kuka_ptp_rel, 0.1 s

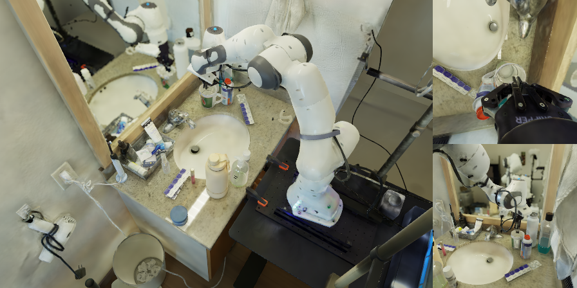R joints -13 38 -10 -97 15 141 56, 665 -261 121, 15 1 -99, 99 2 15, 8. Camera -1 673 1193, 32 -50 -81, -84 -54 0

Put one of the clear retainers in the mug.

PTP_REL {A1 -0.04, A2 0.61, A3 0.07, A4 0.07, A5 0.25, A6 0.54, A7 -0.21}
GRIP(0.5)
